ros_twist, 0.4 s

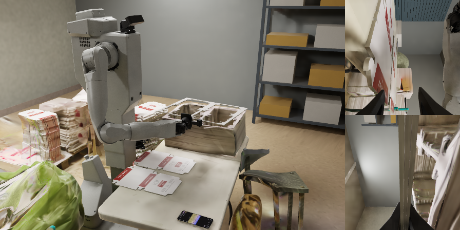R 447 162 271, 2 100 -1, 1 -1 -100, 6. L 135 91 44, 84 -55 1, -1 1 100, 40. Camera 1015 -1711 997, -33 88 -34, 94 35 0

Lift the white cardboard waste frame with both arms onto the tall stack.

right_twist: {linear: {x: 0.029, y: 0.069, z: -0.042}, angular: {x: -0.09, y: 0.01, z: 0.21}}
right_gripper: {position: 0.000}
left_twist: {linear: {x: -0.001, y: -0.001, z: 0.001}, angular: {x: 0.01, y: 0.00, z: -0.02}}
left_gripper: {position: 0.040}
